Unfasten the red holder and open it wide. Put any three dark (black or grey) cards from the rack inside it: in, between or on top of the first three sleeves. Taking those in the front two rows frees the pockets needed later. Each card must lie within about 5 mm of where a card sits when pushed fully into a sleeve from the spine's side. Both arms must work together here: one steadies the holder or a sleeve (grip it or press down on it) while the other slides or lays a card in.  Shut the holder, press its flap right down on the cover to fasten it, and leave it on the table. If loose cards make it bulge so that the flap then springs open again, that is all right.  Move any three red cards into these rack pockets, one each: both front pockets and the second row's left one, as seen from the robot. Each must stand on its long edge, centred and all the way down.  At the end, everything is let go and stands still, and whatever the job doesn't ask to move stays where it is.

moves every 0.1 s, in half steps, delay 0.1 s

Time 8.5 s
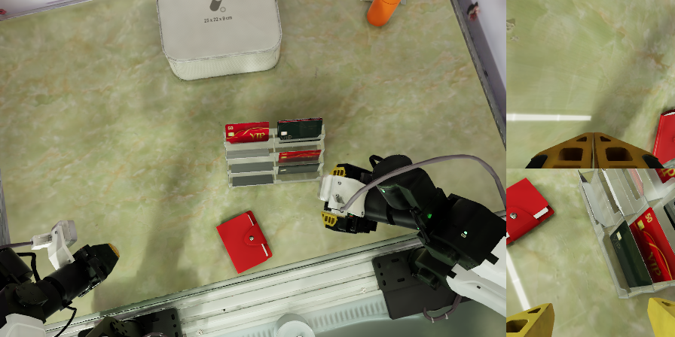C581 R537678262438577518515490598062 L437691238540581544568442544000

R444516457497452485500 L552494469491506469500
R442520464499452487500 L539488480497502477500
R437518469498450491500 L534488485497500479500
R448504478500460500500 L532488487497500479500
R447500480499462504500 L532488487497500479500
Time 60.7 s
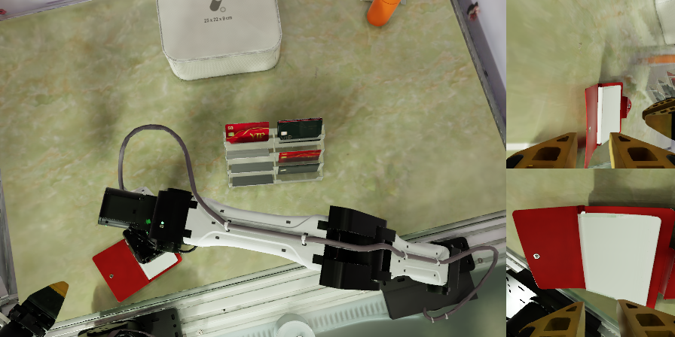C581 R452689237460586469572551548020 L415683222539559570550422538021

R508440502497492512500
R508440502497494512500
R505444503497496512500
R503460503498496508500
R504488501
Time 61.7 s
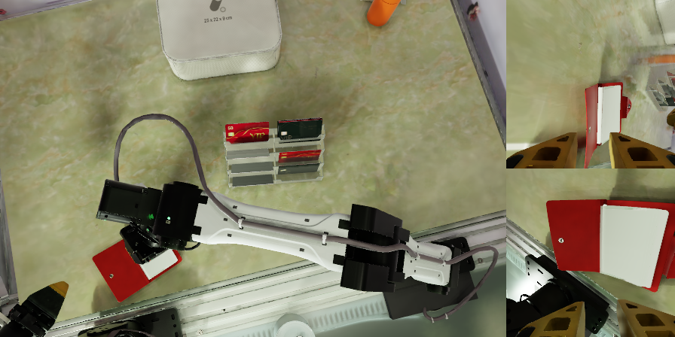C581 R453679238456583467566556550020 L415683222539559570550422538021

R498514500
R498514500
R498514500
R498514500
R498512500
R498512500
R498510500
R498504500
hold
R498496500
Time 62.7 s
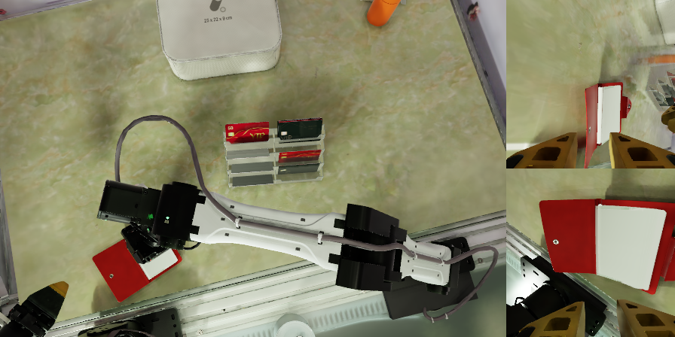C581 R453681238457584466567555550020 L415683222539559570550422538021

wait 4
R517498516509492498495 L511514505498512491500
R534496530518484494495 L525528508496522483500
R555494547527474488500 L535540510493530476500
R570492563536468486500 L537546510493534476500
R580492573541464483500 L535546510493534478500
R588494573544462479500 L535548510493534478500
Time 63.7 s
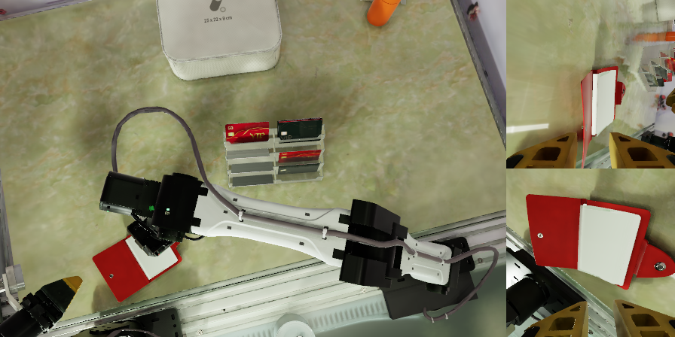C581 R459681243463588470562547563015 L421689225558553562543416532021

R591486570544460479500 L527540508493528486500
R591480568545458482500 L521534509495520493500
R591472568545458483500 L514526509496512499500
R594466566545458483500 L516522512498506502500
R596464563545458483500 L522518513
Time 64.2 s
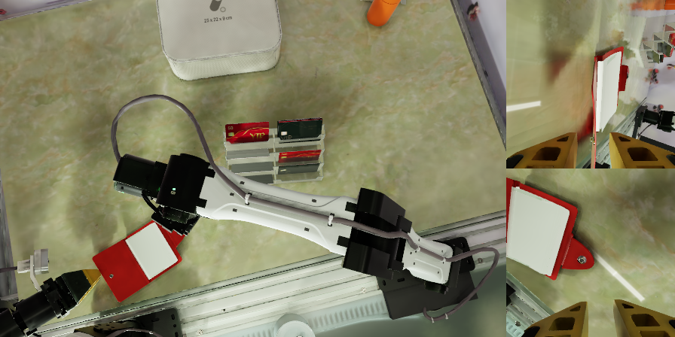C581 R471684254479597484548524584015 L426695227572549550539413529021

R597468559545458482500 L523516516
R596474555546458480500 L513510513
R595478552548460480500 L503504513
R593480550547460482500 L499500512504494499500
R585478550547460484500 L502498511505496497500
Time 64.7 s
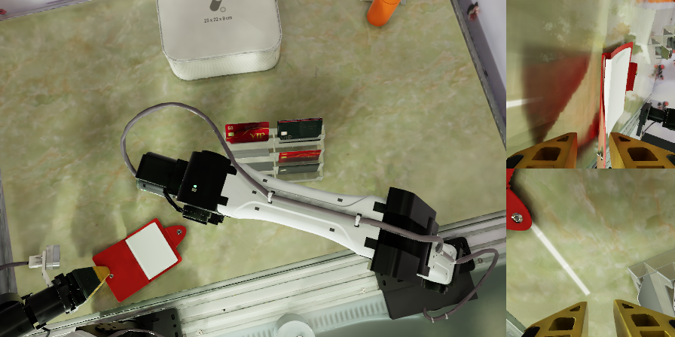C581 R485683262492600502527500596015 L429698227572550547541414530021

R556472541537470492500 L502496511505496497500
R544472541536472496500 L504496511505496497489
R543476536534474495500 L502496509504498499489
R548480533534476495500 L503498505502498498493
R537476527528482496500
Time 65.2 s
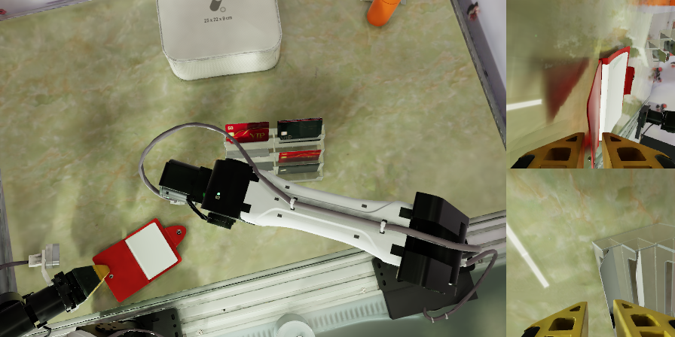C581 R495684267498598518507482598015 L429698228572549549540413529010

R531474526525484499500 L502500500500500500490
R528474523523486499500 L500500500500500500490
R532476520523486499500
R532474520523488499500 L498504498
R532474520523488499500 L498504498
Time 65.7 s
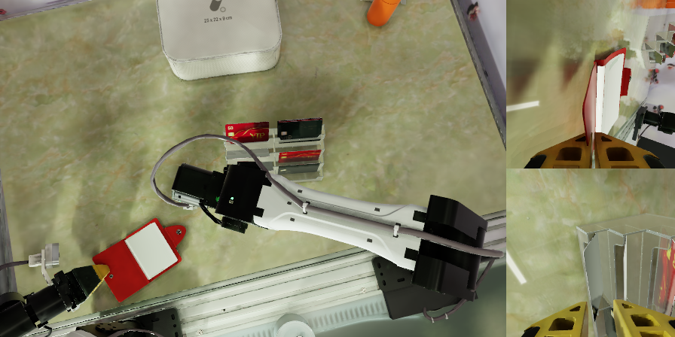C581 R500684269499597526497474596015 L430697229572548550538412529001

R531474519521488499500 L498504498
R525476516518492500500 L498504498500502500500
R519476515514496501500 L498504498502502498500
R516476512512498503500 L498504498
R516476510512498503500 L497504497
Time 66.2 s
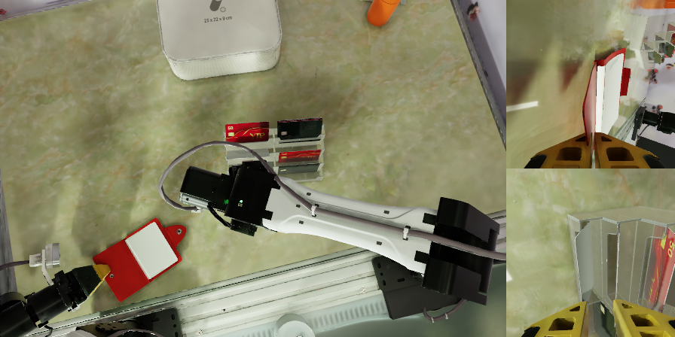C581 R502684271500595531492469595015 L430698229573547550537412528001

R517476508512498503500 L495502497
R519476508510500500500 L495502497
R514476509508500502500 L497502497
R509484506506500501500 L497502497
R508496502 L497500497
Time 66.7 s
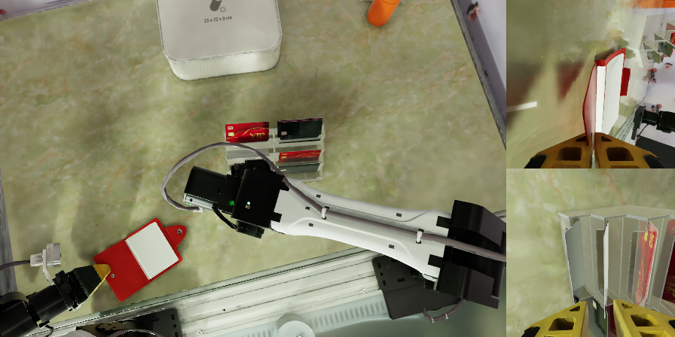C581 R503681272497594535492465593015 L430698229573546551537411527001

R506504499 L497500497
R502504500
hold
hold
hold
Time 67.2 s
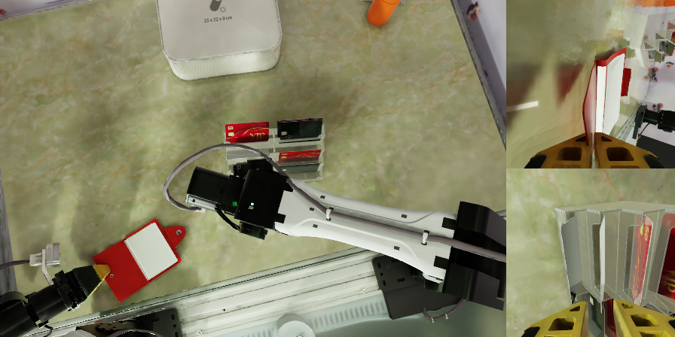C581 R504681272498593536491464593015 L430698229573547550538412527001

R496516507
R495532515500502500500
R494542519
R493550523498504498500
R493550523
R494552519
R497550514
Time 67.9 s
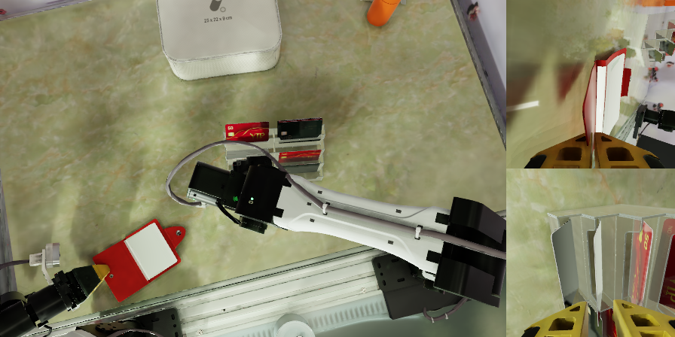C581 R503684274497593536492463593015 L430698229573547550538412527001

R497548512
R498542510
R500536508497502495500
R501534506497502495500
R503532505497502495500
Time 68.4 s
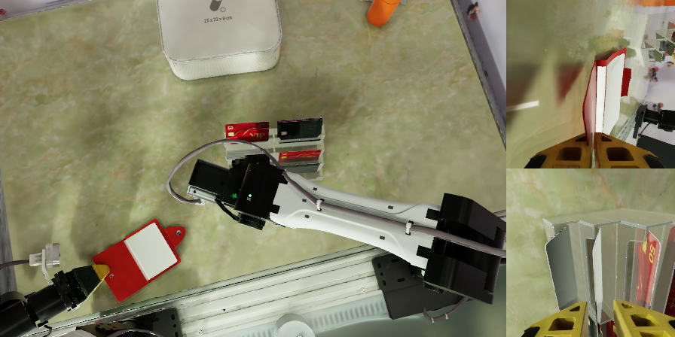C581 R502686276496593537493463593015 L430698229573547550538412527001

R503532505497502495500
R503532505497502493500
R502524509497502495484
R501510513497502495484
R502498511
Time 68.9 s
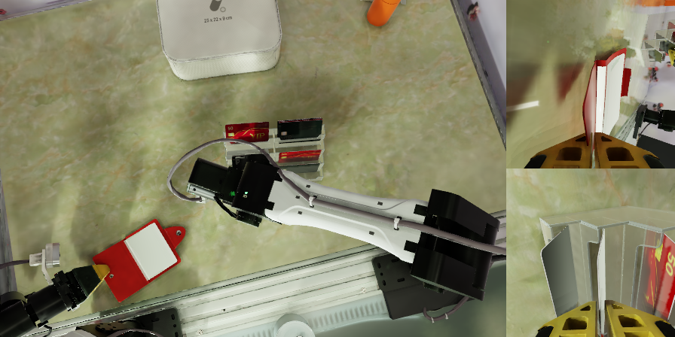C581 R503689277499593537493463593002 L430698229573547550538412527001

R503500505
R501484496
R501468488
R501444478
R501422469
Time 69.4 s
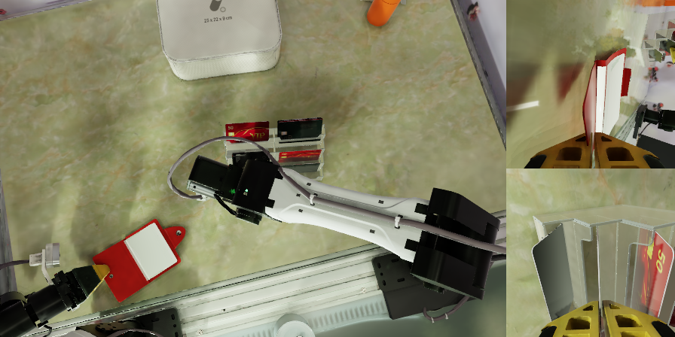C581 R503689278500593537492463593000 L430698229573547550538412527001

R488414460490506508500
R480414452485512513500
R463430446473520519500
R454448442462528522500
R448470441454532520500
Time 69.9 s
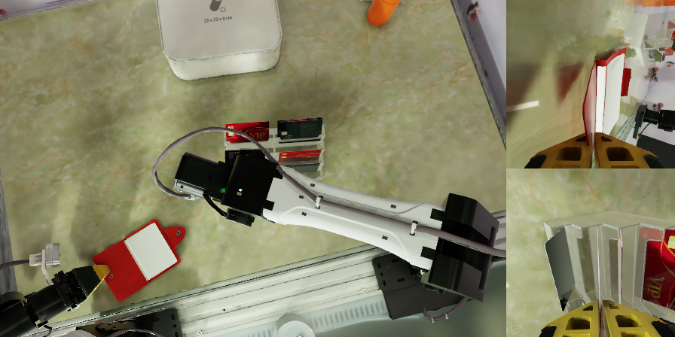C581 R499677275496594533499467594000 L430698229573547550538412527001

R448494439449534517500
R450502439447536515500
R449496437447536517500
R444488438446538521500
R444484440446538521500
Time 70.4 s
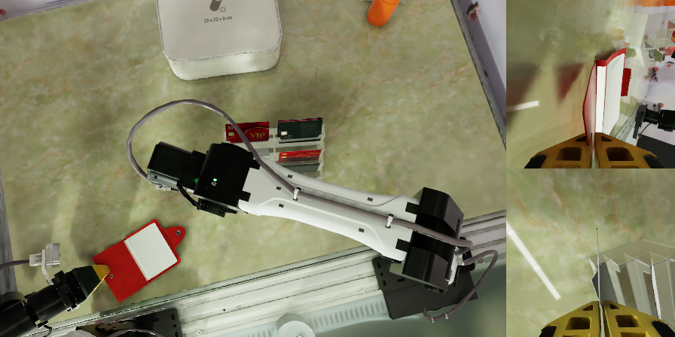C581 R487676268488599511519491598000 L430698229573547550538412527001

R445484442446538521500
R445486444446538521500
R443486444446538521500
R437482445446538523500
R430478447447538527500
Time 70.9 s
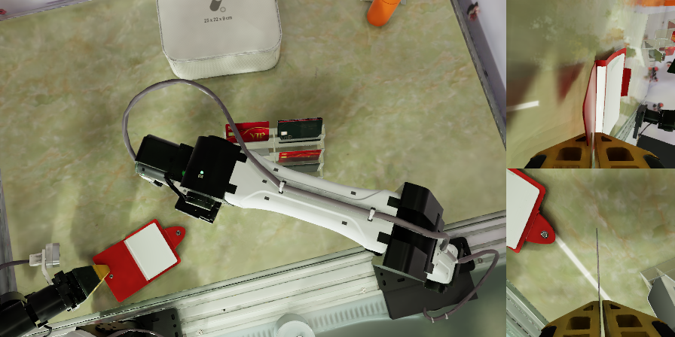C581 R479677261479597489538518591000 L430698229573547550538412527001

R424476448446538529500
R423474450448538529500
R425480450446538529500
R430488447445538526500
R428484447445536526500
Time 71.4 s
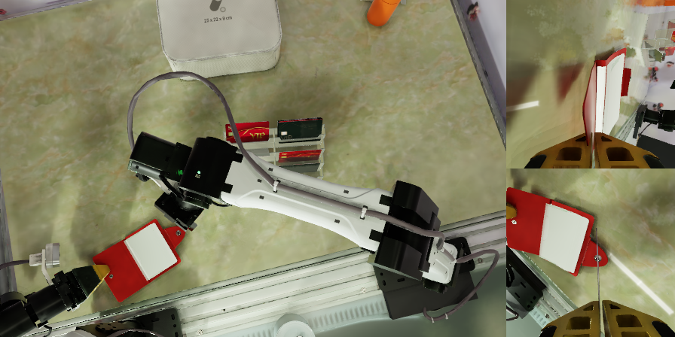C581 R468676254462589473553545572000 L430698229573547550538412527001

R423476443446534531500
R415468442447534533500
R420478439454526531500
R423478433463518528500
R438474441474508525500
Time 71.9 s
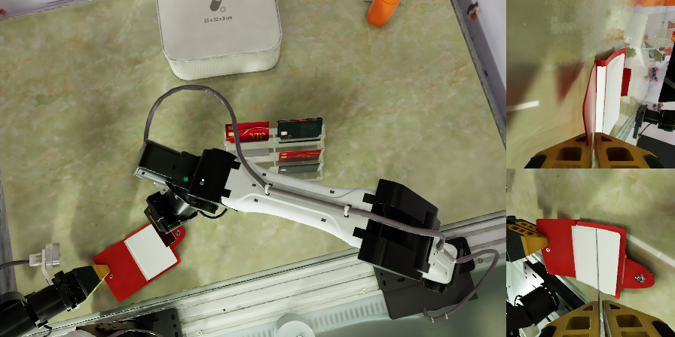C581 R459682249446577465562564545001 L430698229573547550538412527001

R451486446481502518500
R461500454485500513500
R469510456488498509500
R477518456488496506500
R481514459488494506500
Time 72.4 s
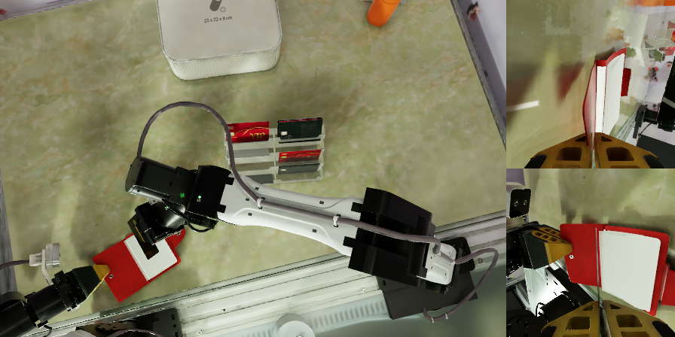C581 R453683244440571464559571539001 L430698229573547550538412527001

R484508462490496506500
R485502468490496506500
R487502466490496506500
R485504466492494506500
R488508464492494506500
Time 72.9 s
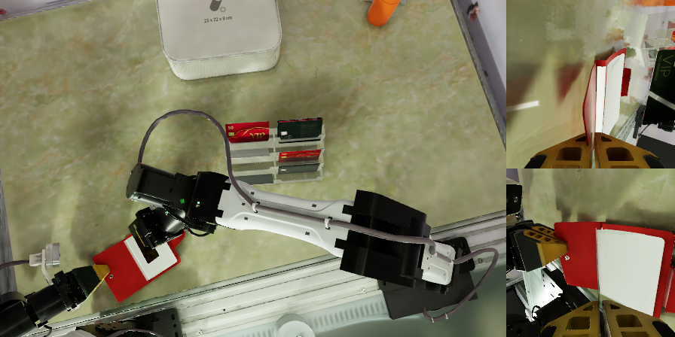C581 R452686243439570463559571538001 L430698229573547550538412527001

R488508464493494505500
R489504467493496505500
R488498471493496505500
R488496473493496505500
R487494475493496505500
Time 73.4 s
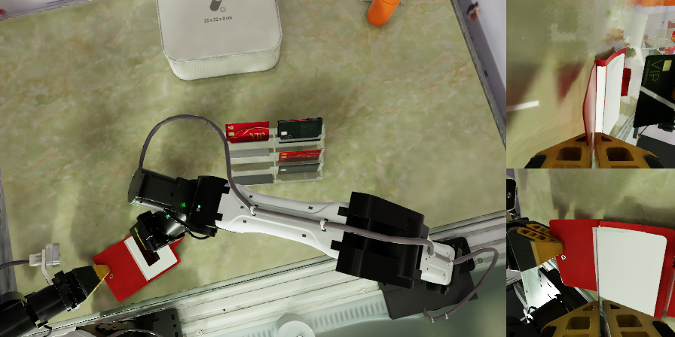C581 R452688241439570462559571538001 L430698229573547550538412527001

R487494475493496505500
R491494477493496505500
R494492482495496505500
R496492491495498503500
R499494496
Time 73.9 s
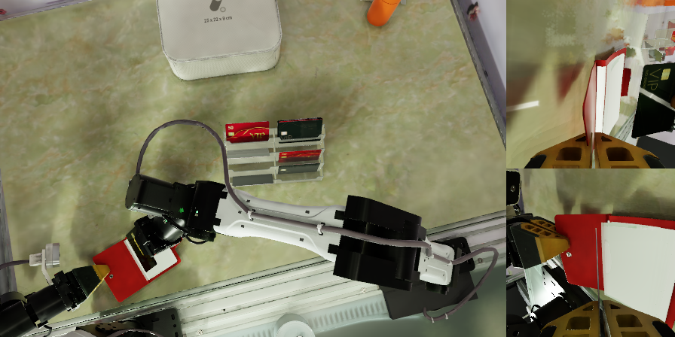C581 R451687238439568461557573537001 L430698229573547550538412527001

hold
hold
hold
hold
hold
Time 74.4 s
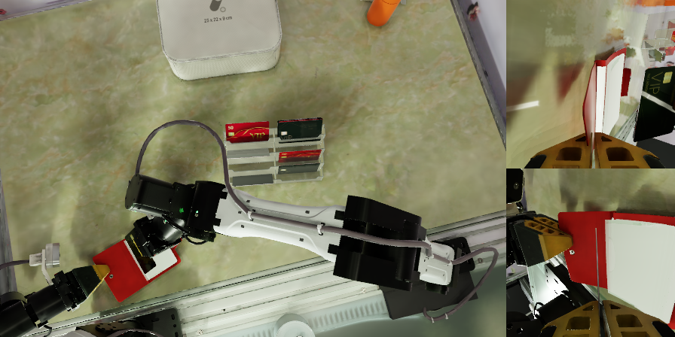C581 R450687238438568459557574536001 L430698229573547550538412527001

R500504498
R499508496
R499514496
R497518493
R500524492
R500528492
R501526494
R499524496
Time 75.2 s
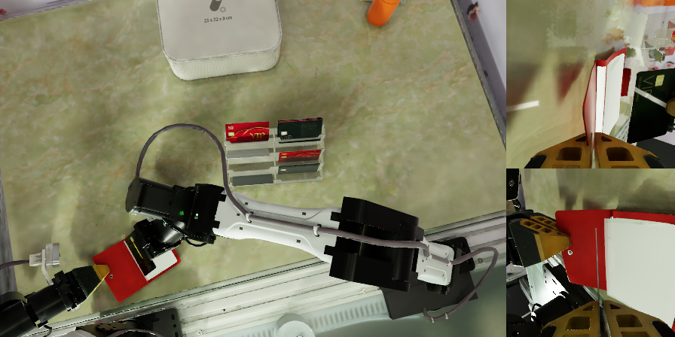C581 R450689237438567459557574536001 L430698229573547550538412527001

R500522500
R500522500
R502524500
R502524500
R502520500
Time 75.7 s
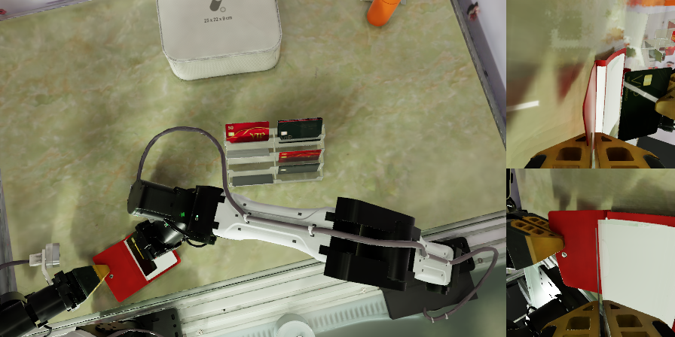C581 R450691236438567459556574536001 L430698229573547550538412527001

R500516500
R500512500
R500510500
R502510500
R502510500
R502510500502500498540
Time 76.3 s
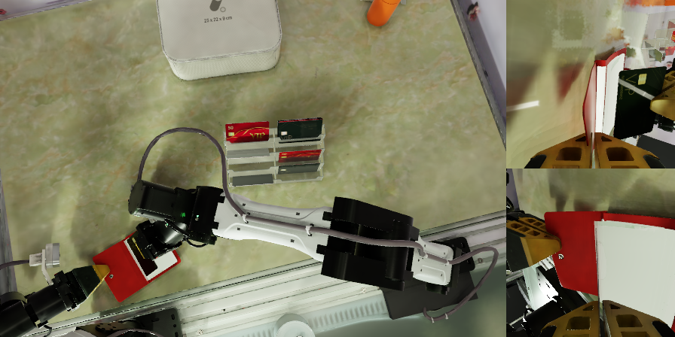C581 R450692236438567459556574536001 L430698229573547550538412527001

R502508502502500498540
R502506502502500498540
R502504502502500500526
R500502502502500500518
R500502502502500500506
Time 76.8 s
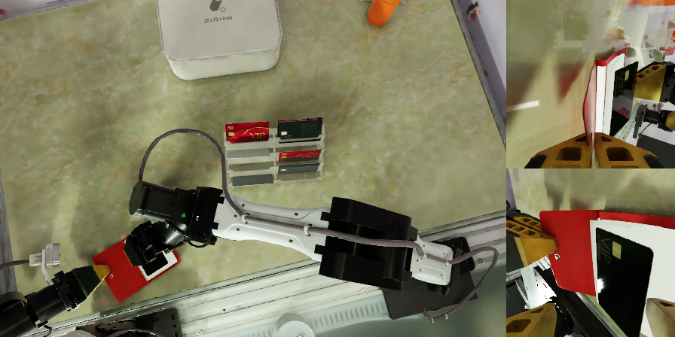C581 R450694236439567459557574536062 L430698229573547550538412527001

hold
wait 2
R503498505
R506498508
R514496511
R519492515
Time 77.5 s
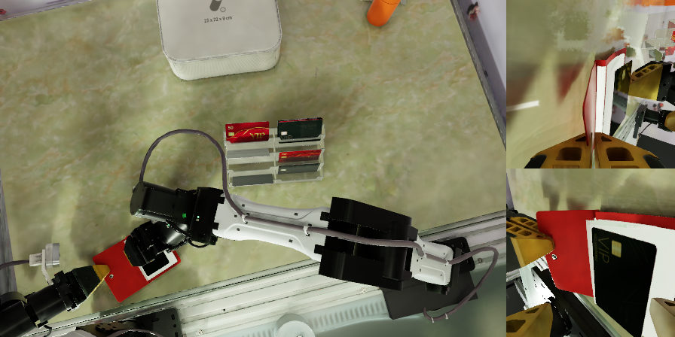C581 R451694236439568459557574536064 L430698229573547550538412527001

R526476520511492496500
R534462522521484490500
R546448531531476482460
R554432541537472480460
R561426555541468481469
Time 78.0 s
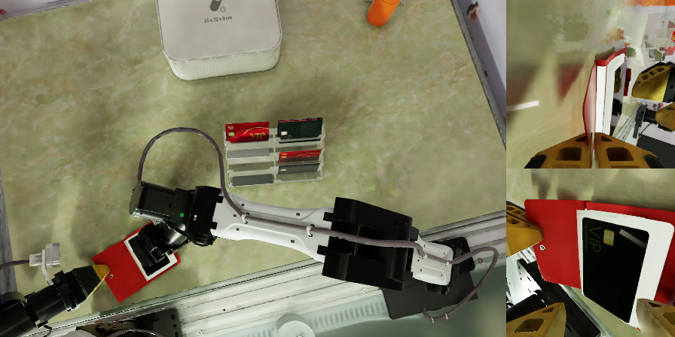C581 R454693237446574460557567547036 L430698229573547550538412527001

R573436566544466479489
R588450573544466477494
R593456577545466475500
R596456575545464475500
R594448575546464478500
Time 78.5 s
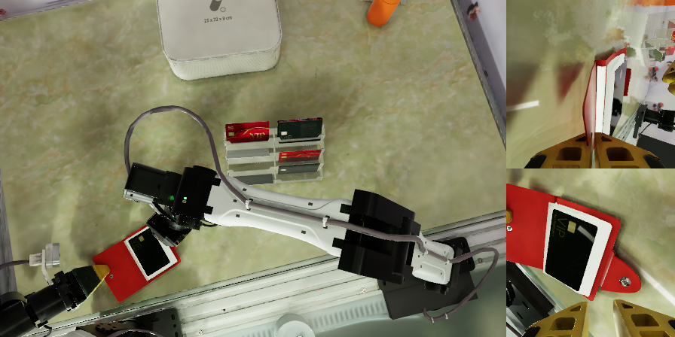C581 R463689247463588471552546572015 L430698229573547550538412527001

R590448572546464480500
R593446568546464480500
R590438564547464482500
R591434562547464484500
R594444554547464482500
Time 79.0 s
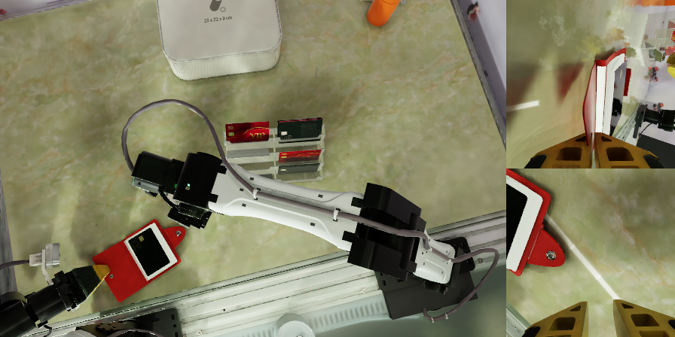C581 R475689257479597488537519591015 L430698229573547550538412527001

R600458547546464478500
R599468541547466476500
R593472533546466478500
R568464528534476485500
R552460522533476491500
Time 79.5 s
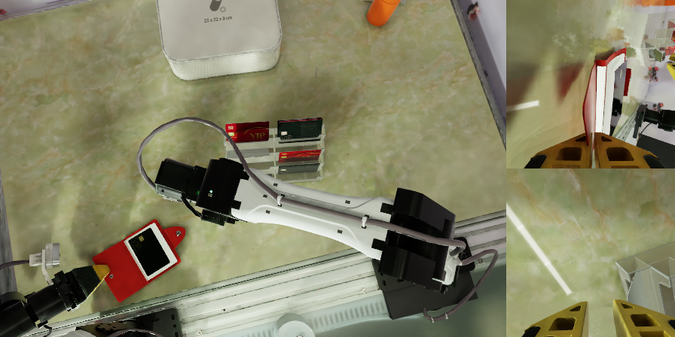C581 R491689264495599509518492598015 L430698229573547550538412527001

R541460519532476495500
R546464515530478493500
R536460514526482496500
R527460514523486499500
R526460514520488501500
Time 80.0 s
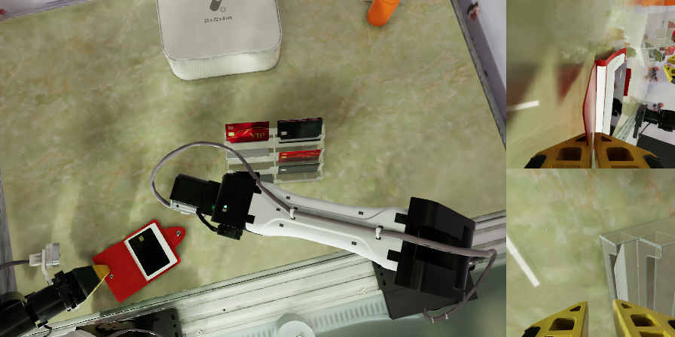C581 R498690265499598522504478597015 L430698229573547550538412527001

R528460512520488501500
R528460511519488498500
R528462511519490498500
R526462512519490498500
R522462511516492500500
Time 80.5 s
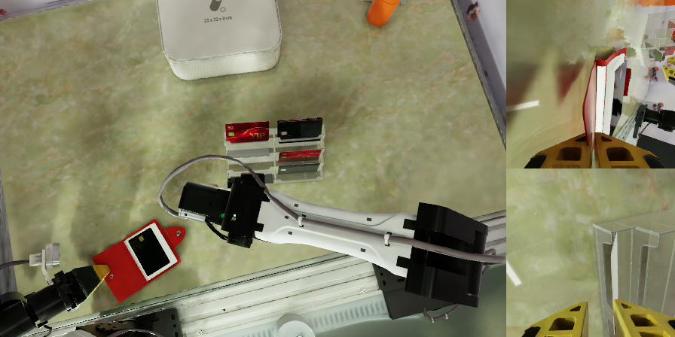C581 R501691266500595530496470595015 L430698229573547550538412527001

R516460510512494503500
R512458509509498504500
R511458507507498504500
R513458507507500504500
R513460505505498503500
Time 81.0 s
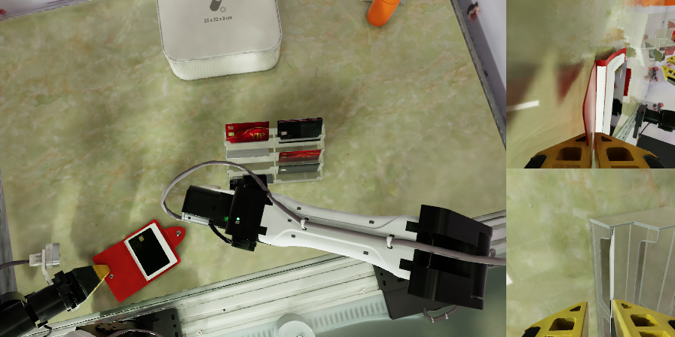C581 R502690266500594533494467594015 L430698229573547550538412527001

R513464505
R514478501
R515496499
R513506499499502494500
R508506500
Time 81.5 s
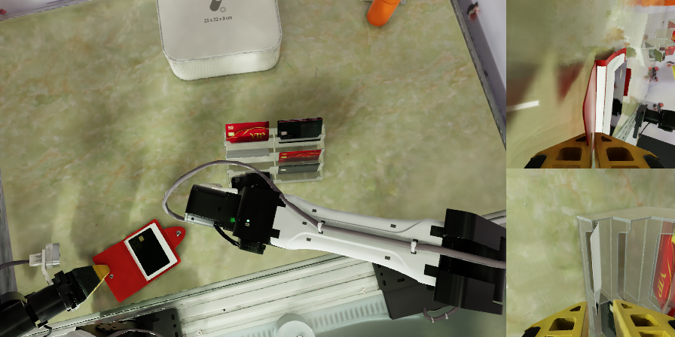C581 R503685267497593536494464593015 L430698229573547550538412527001

R504504501
R502504500
R500504500
R498504500
R500504500
R498504500
hold
R498504500
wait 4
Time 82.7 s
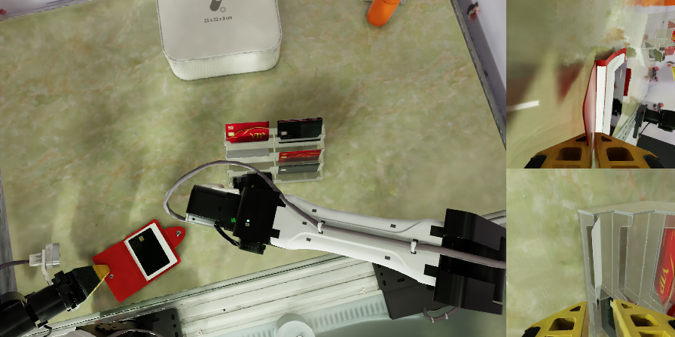C581 R503685267498593536493464593015 L430698229573547550538412527001

hold
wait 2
R499520506
R497536512
R496548518
R491552521
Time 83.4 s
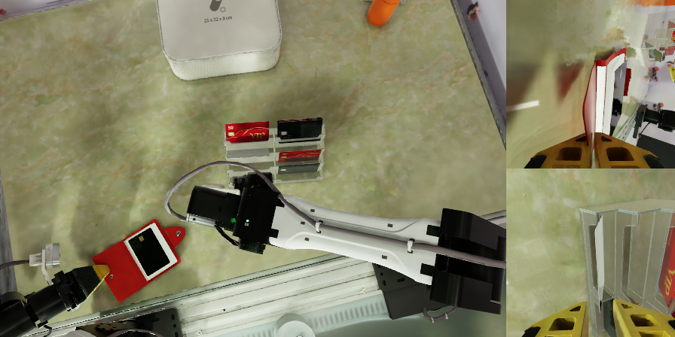C581 R504687267500594535493465593015 L430698229573547550538412527001

R489540520
R489530522
R489522520
R492522519
R495518515
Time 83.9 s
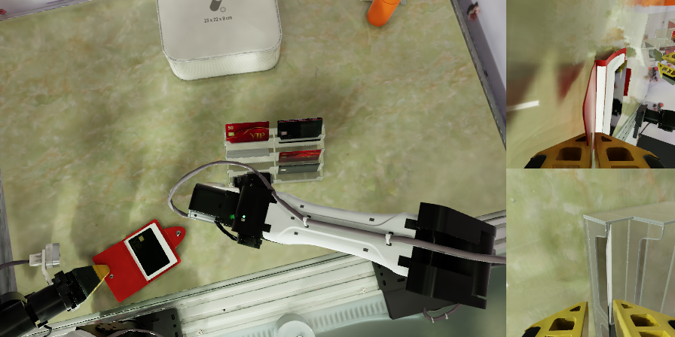C581 R503694268500593535495465593015 L430698229573547550538412527001

R495514513
R495508511
R498508510
R498508510
R498508510
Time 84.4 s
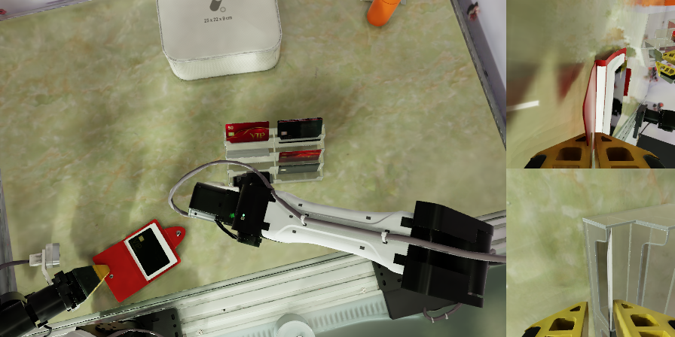C581 R503695269499593536494464593015 L430698229573547550538412527001

R499502512500498500485
R499498514500498500485
R500496508
R502500500
R503482495
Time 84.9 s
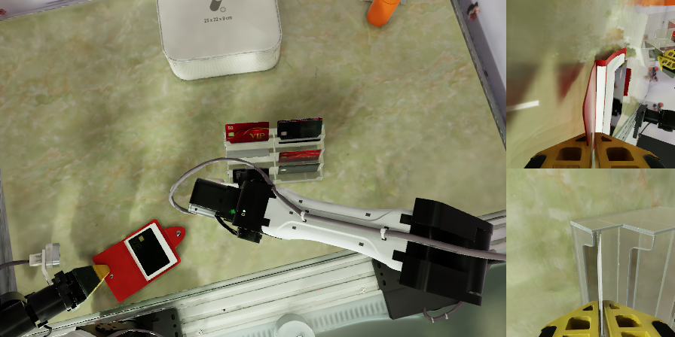C581 R503695271499593538494462592001 L430698229573547550538412527001

R503466486
R503442478
R503420470
R490406465490506506500
R474398461485512513500
R458412460473522520500
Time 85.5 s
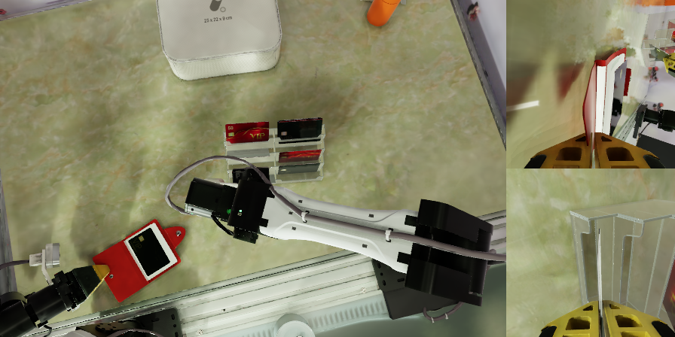C581 R503690270502593536493464593000 L430698229573547550538412527001

R450436458464528523500
R448460457456532521500
R448484457451534518500
R450492460449536517500
R449488462449538517500
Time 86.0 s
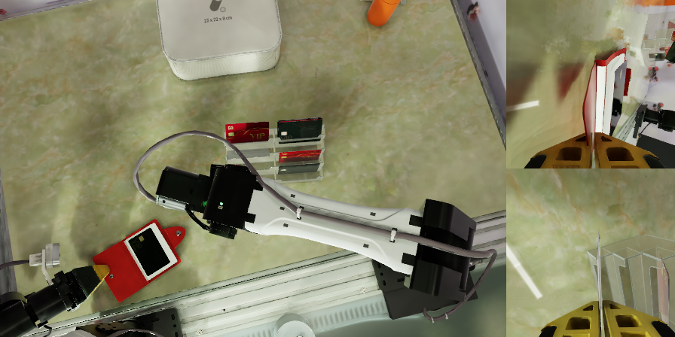C581 R491681266492598520510481598000 L430698229573547550538412527001

R446478459448538521500
R443476454448538521500
R444476450446538521500
R442476450446538521500
R444476448446538521500
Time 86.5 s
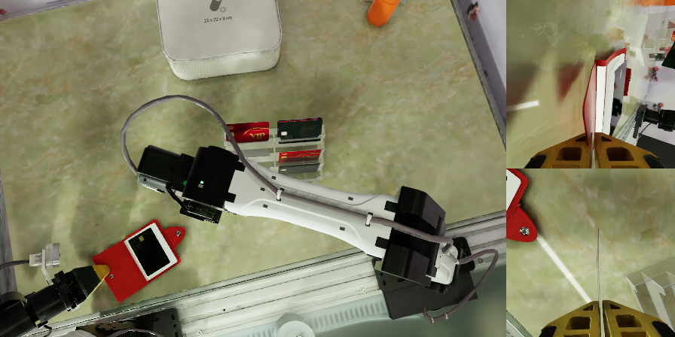C581 R480680262482598498531508595000 L430698229573547550538412527001

R442472448446536523500
R436470449447536525500
R429466451447538527500
R423464452448538531500
R423462452448538531500
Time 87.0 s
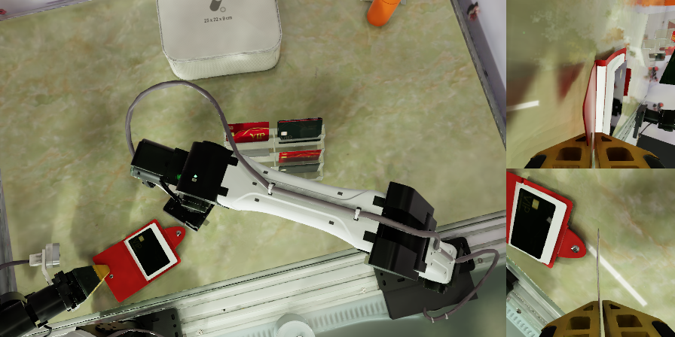C581 R472679255471593478549534580000 L430698229573547550538412527001

R425464452448536531500
R430466449446536529500
R424464446448534531500
R419458441447534533500
R422464439456526531500
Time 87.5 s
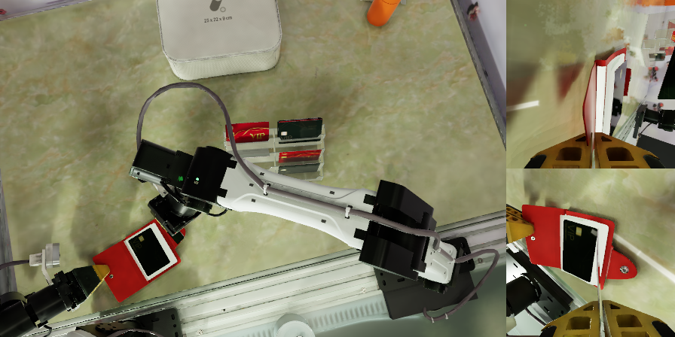C581 R463681250454582466561557555000 L430698229573547550538412527001

R424468436465518529500
R438462441475508527500
R450476448483502521500
R461490454486500515500
R468498460489498512500
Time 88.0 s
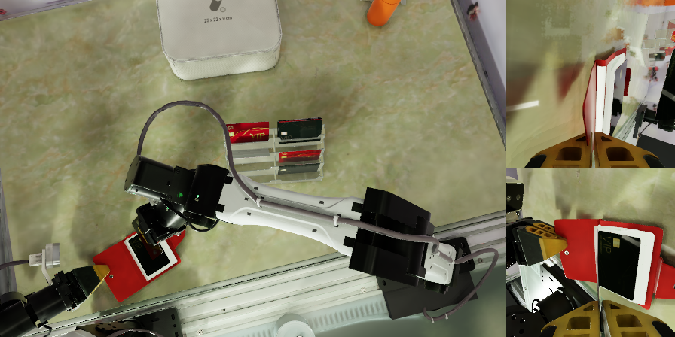C581 R454682244442572463560569540000 L430698229573547550538412527001

R474508459490496510500
R480510461490496508500
R484508463490496506500
R485498468492496508500
R485496468492496508500
